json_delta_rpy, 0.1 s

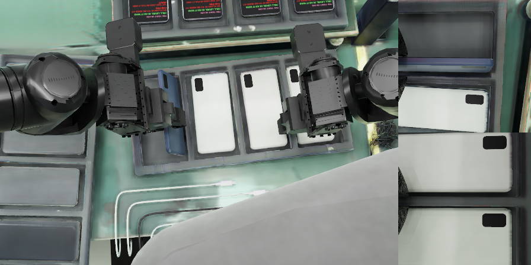R 316 -148 28, 2 0 -100, 5 -100 0, 11. L 333 86 68, 2 -25 -97, 4 -97 25, 21. Camera 150 46 929, 19 -1 -98, -8 -100 0

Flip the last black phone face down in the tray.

{"right": {"grip": 0.00}, "left": {"position": {"x": 6.1, "y": 4.8, "z": -3.6}, "rotation": {"roll": 0.8, "pitch": 0.0, "yaw": 0.1}, "grip": 0.39}}
